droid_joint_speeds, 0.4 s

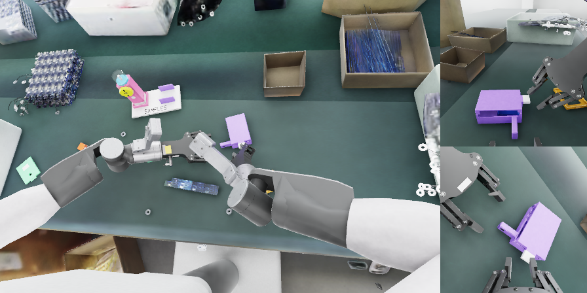R joints 57 57 -103 -124 68 34 -46, 378 -116 53, 63 19 -75, 64 -67 37, 26. L joints -30 40 68 -82 -35 -4 -30, 404 -20 34, 24 -88 -40, -97 -26 0, 58. Camera 152 -204 737, 33 19 -92, 6 -98 -18

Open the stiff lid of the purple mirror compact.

[-0.34, 0.13, 0.02, 0.02, -0.12, -0.84, -0.16, 0.63, 0.00, 0.00, 0.00, 0.00, 0.00, 0.00, 0.00, 0.18]
